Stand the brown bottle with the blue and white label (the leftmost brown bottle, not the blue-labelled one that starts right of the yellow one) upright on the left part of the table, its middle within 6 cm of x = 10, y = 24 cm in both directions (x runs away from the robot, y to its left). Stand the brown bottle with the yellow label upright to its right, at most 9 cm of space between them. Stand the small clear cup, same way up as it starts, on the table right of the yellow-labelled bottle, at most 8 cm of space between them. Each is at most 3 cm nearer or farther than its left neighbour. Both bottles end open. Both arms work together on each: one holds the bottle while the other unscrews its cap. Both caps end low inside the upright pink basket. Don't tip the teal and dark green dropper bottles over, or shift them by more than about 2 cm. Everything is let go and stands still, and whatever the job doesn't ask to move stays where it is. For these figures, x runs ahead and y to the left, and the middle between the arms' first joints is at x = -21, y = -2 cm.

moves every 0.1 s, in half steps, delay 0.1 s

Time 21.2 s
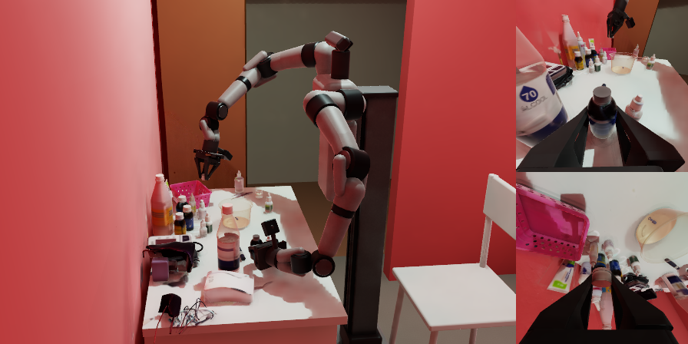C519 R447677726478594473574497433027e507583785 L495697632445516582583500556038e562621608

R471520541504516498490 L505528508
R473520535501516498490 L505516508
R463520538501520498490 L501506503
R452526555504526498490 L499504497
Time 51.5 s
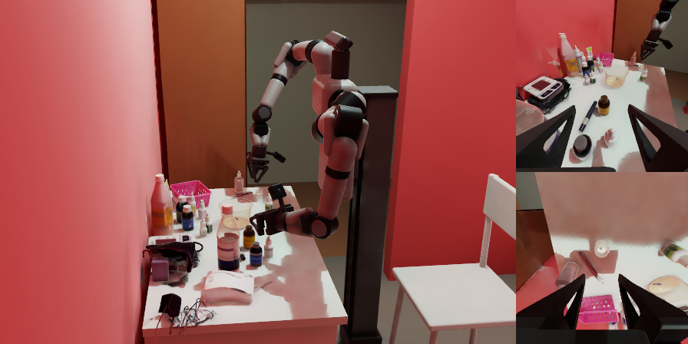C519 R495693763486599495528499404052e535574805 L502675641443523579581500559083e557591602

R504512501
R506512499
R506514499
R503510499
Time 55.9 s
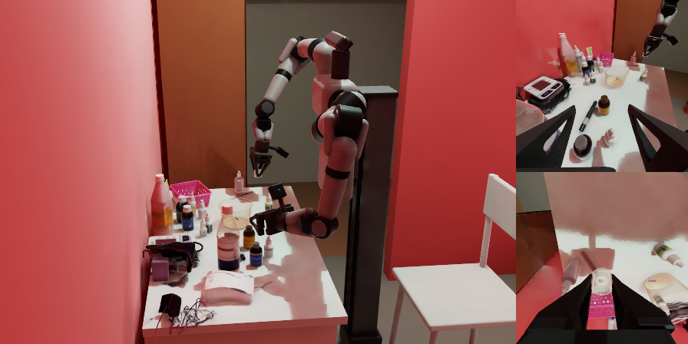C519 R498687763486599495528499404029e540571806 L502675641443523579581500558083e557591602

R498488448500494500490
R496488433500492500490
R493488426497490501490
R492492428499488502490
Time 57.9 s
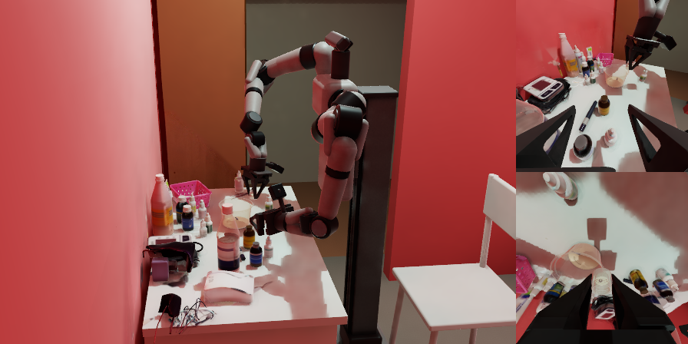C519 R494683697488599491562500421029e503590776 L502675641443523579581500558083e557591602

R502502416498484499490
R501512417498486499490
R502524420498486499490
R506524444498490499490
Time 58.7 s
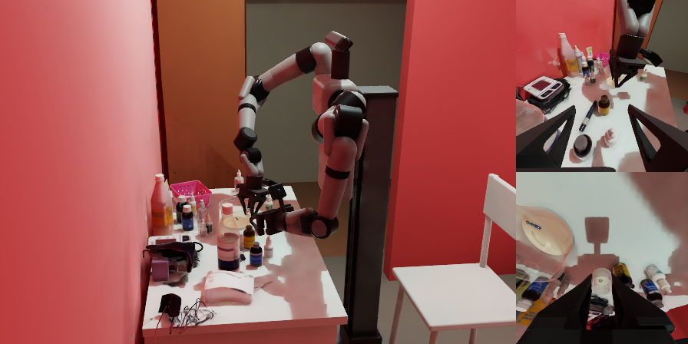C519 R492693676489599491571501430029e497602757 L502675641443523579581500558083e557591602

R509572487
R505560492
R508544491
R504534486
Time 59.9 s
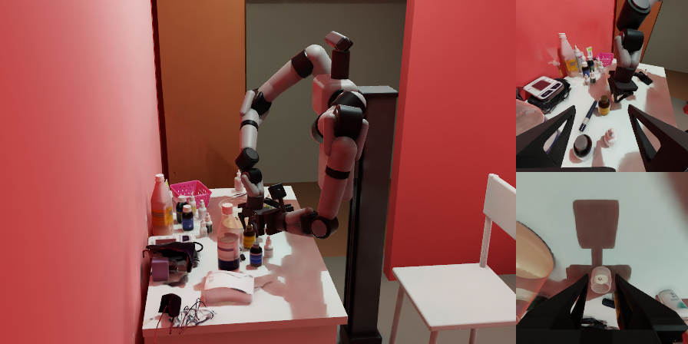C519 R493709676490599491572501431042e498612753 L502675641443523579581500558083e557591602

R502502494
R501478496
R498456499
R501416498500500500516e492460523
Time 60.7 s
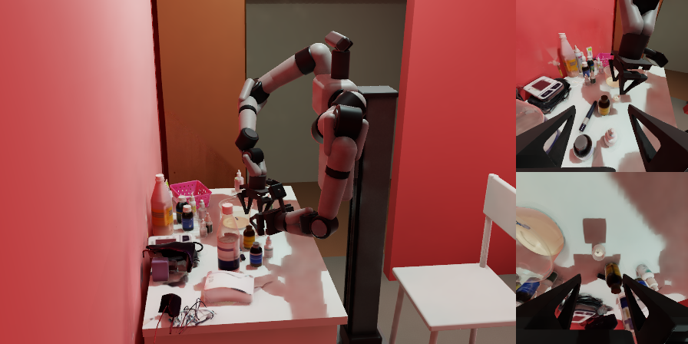C519 R496687673491599488572498431072e497601757 L502675641443523579581500558083e557591602

R492430509
R493466510
R497486508
R497496505
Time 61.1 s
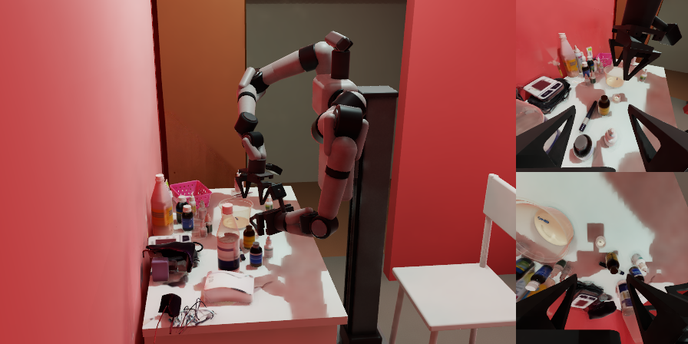C519 R495676674490599489572499431078e496594759 L502675641443523579581500558083e557591602

R498496506
R498496506
R498496506
R498496503
hold
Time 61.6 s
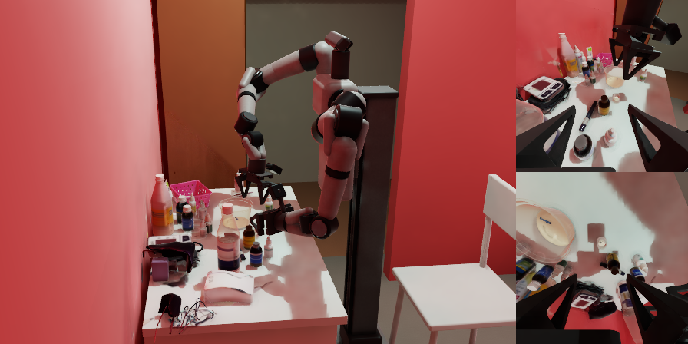C519 R495676674490599489572500431078e496593759 L502675641443523579581500558083e557591602

hold
hold
hold
hold
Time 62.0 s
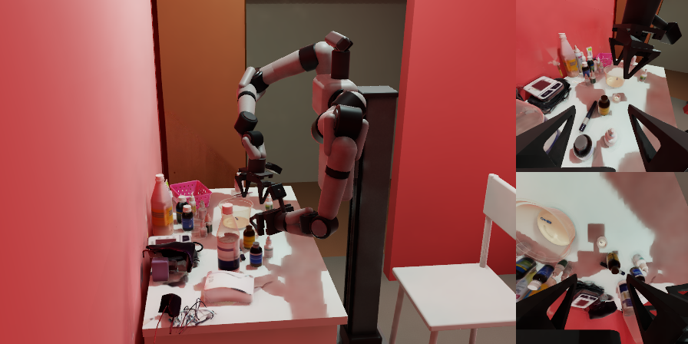C519 R495676674490599489572500431078e496593759 L502675641443523579581500558083e557591602

hold
hold
hold
hold
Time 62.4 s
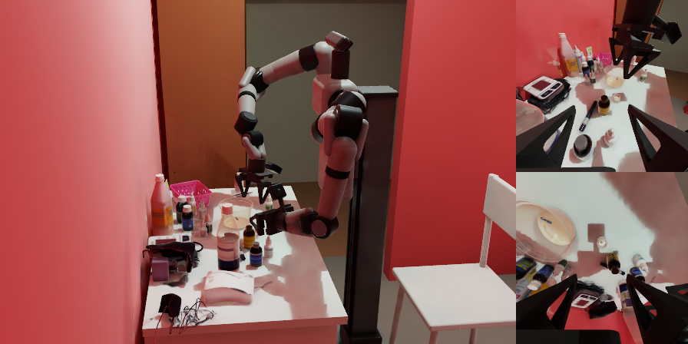C519 R495676674490599489572500431078e496593759 L502675641443523579581500558083e557591602

hold
hold
hold
hold
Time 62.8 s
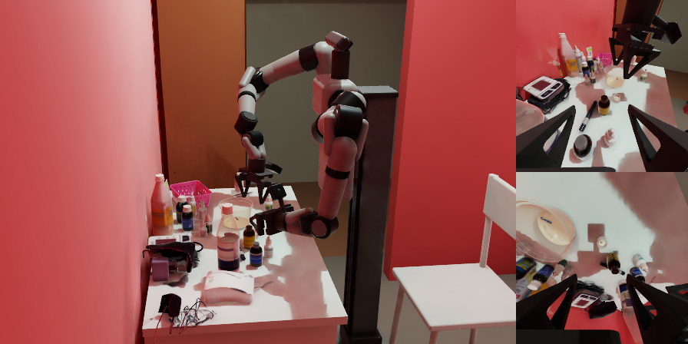C519 R495676674490599489572500431078e496593759 L502675641443523579581500558083e557591602

done
